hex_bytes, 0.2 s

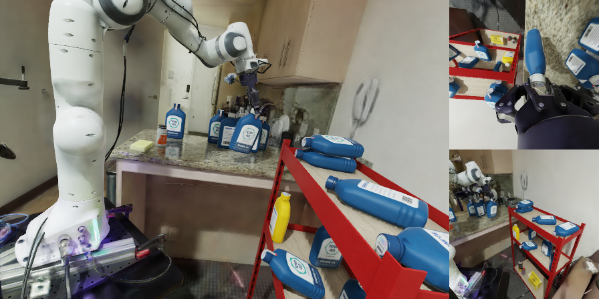R 151 82 974, 40 91 3, -8 0 100, 41. Camera 342, 4 27 96, 99 -15 0

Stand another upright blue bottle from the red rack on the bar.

8049197E78007DC80DFDC
